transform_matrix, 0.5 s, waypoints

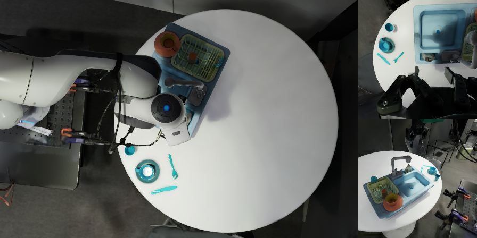R 571 -39 305, 5 1 -100, 41 91 3, 60. Camera 591 -130 1516, 0 7 -100, 100 7 0
matrix: -0.913 0.406 0.045 0.571 0.407 0.913 0.013 -0.039 -0.036 0.030 -0.999 0.305; gripper: 0.060

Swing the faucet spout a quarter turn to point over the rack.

matrix: -0.985 0.097 0.139 0.549 0.102 0.994 0.026 0.066 -0.136 0.040 -0.990 0.337
